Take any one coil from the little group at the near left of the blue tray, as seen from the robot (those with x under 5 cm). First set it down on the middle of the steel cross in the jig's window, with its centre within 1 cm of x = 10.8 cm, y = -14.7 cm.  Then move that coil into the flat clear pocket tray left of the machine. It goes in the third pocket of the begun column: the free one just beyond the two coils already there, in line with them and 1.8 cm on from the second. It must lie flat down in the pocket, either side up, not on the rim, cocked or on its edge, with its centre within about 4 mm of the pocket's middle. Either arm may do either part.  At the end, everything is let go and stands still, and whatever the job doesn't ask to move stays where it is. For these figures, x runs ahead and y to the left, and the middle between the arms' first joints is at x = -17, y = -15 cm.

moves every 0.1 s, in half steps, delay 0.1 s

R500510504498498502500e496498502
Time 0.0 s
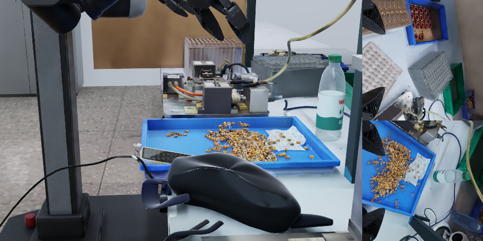C516 R532539515552582523545496411092e432519524 L514543737576560475468502405093e406521696

R494540516493492507500e486496503
R487580535489484513500e469490507
R472614558488478517500e455484510
R456636584490472519500e444478513
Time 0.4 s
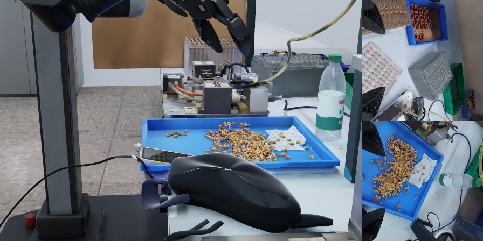C516 R531549519547586520551492414092e429518524 L514543737576560475468502405093e406521696

R439646607492468517500e438474514
R423642627496468516500e436468516
R408630640503472512500e436464516
R401606643509476509500e440462516
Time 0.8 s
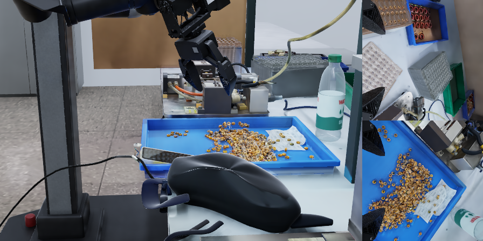C516 R521576539535591523568492427092e418512527 L514543737576560475468502405093e406521696

R403580631511482507500e448464515
R419554605512488505500e461470512
R445532569508494505500e477482508
R473514527e492492503
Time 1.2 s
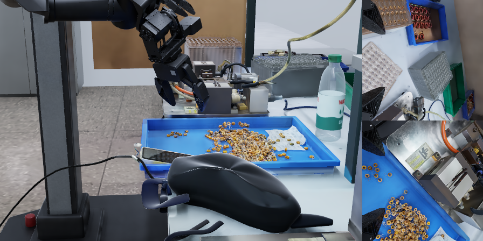C516 R506590562529590532576499435092e409506529 L514543737576560475468502405093e406521696

R493504507
hold
hold
hold
R502508500500500500460
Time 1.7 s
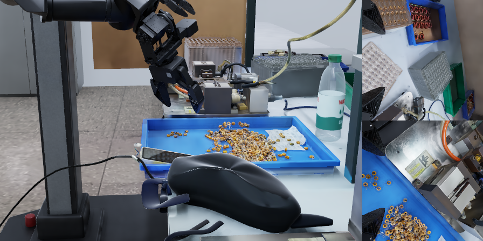C516 R503591565528590533576500435092e408506530 L514543737576560475468502405093e406521696

R502514500500500500460
R502518502500498500460
R504518504500498500460
R504518502500500500461
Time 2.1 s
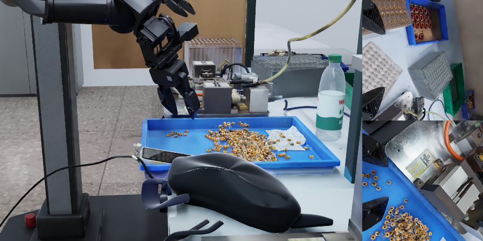C516 R504593565528590533577500436052e408506530 L514543737576560475468502405093e406521696

R504518502500500500471
R504518502502500500483
R504518504502500500494
R504518502
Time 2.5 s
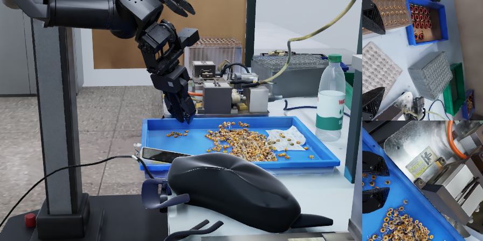C516 R504597565528590533577500436019e410508530 L514543737576560475468502405093e406521696

R504518504
R502514502
R502512502
R502508502
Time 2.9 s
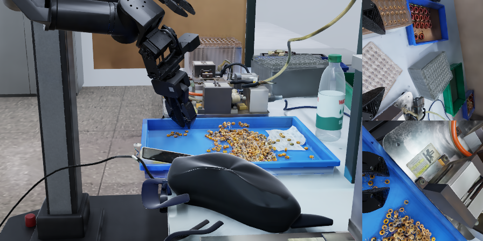C516 R505600565527590533577500436019e411509531 L514543737576560475468502405093e406521696

R502504502
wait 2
R500500502
R500502502
hold
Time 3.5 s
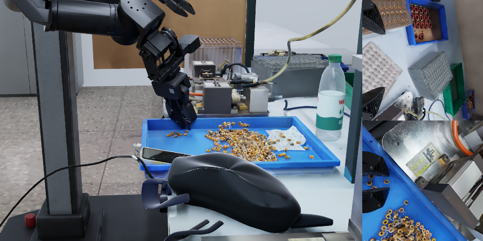C516 R505601565528590533577500436019e411509531 L514543737576560475468502405093e406521696

hold
R500502500
R500504500
R500508500
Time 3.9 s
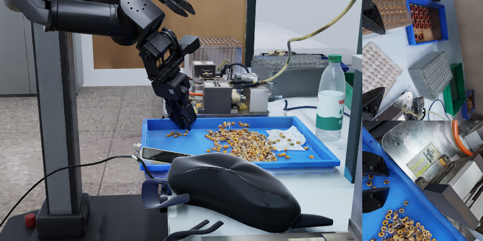C516 R505601565528590533577500436019e411509531 L514543737576560475468502405093e406521696

R500508500
R500506502
R500504500
R500502500500500498481
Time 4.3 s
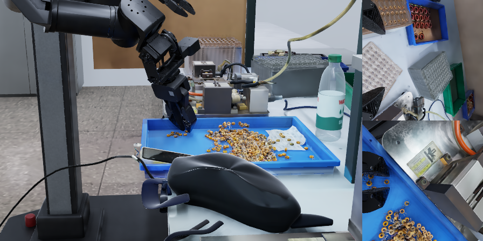C516 R505603565528590533577500436019e411510531 L514543737576560475468502405093e406521696

R500502500500500500481
R498502498500500500488
R498502498498500500493
R498502498498500500493
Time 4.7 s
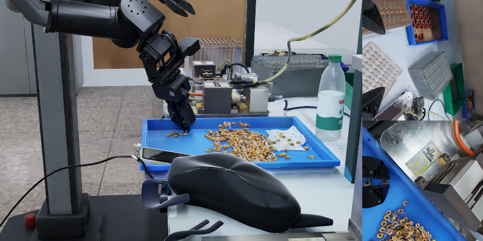C516 R505603566528590534577500436008e411510531 L514543737576560475468502405093e406521696

R496502498500500502493
R496500498
R498496498
R500492498
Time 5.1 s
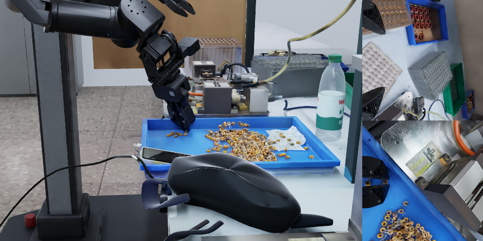C516 R505602566528590534577500436008e411510531 L514543737576560475468502405093e406521696

R500486500
R502476502
R502470502
R504466500
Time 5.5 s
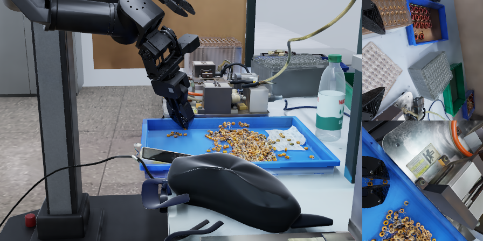C516 R504600565527590533577501436008e410509531 L514543737576560475468502405093e406521696

R504478500
R504478504500494498493
R503472506500488498493
R505468507500486498493
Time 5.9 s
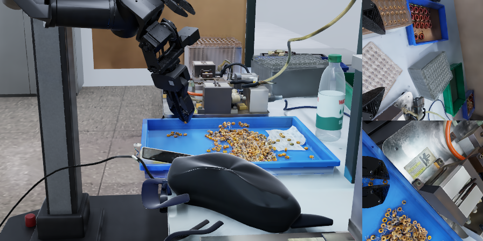C516 R504595566527590534578500438008e410508529 L514543737576560475468502405093e406521696

R506476505500492498493
R505478507500492500493
R503474510500490500493
R509468513500488498493
